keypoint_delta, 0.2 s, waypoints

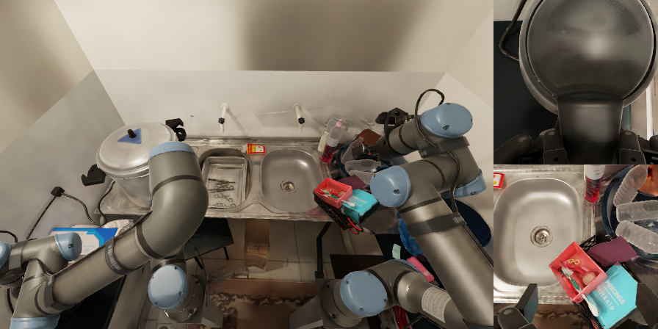R 414 540 495, -1 88 48, 100 2 -3, 88. L -656 787 150, -21 98 1, 4 0 100, 38. Camera 951, -1 76 65, 100 1 0

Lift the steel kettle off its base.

L501492500499501462502501538
